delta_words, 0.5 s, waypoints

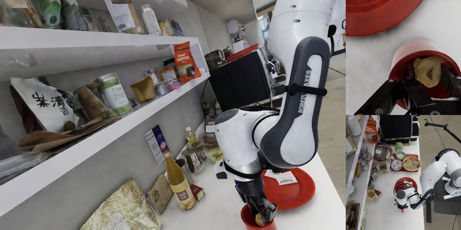R 98 484 418, 1 100 -2, 36 -2 -93, 41. Camera 548, -8 21 97, 93 36 0

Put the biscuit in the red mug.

R left 11 down 9 tipaway 1 tipleft 1 close 41
